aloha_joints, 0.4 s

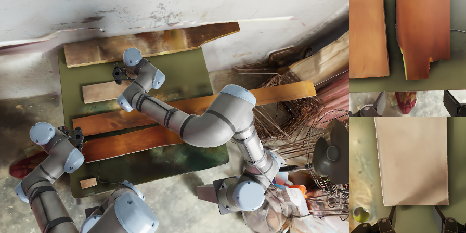R joints -50 -133 -79 -58 90 -48, 637 61 14, 0 0 -100, 100 -3 0, 60. L joints -54 -83 -137 -50 90 127, 362 404 89, 1 1 -100, -100 2 -1, 88. Camera 120 86 1239, 25 -15 -96, -20 -97 10
[-0.935, -1.440, -2.382, -0.879, 1.571, 2.218, 1.00, -0.865, -2.325, -1.375, -1.016, 1.568, -0.839, 0.69]

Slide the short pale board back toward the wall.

[-0.935, -1.440, -2.382, -0.879, 1.571, 2.218, 1.00, -0.827, -2.366, -1.302, -1.051, 1.570, -0.802, 0.68]
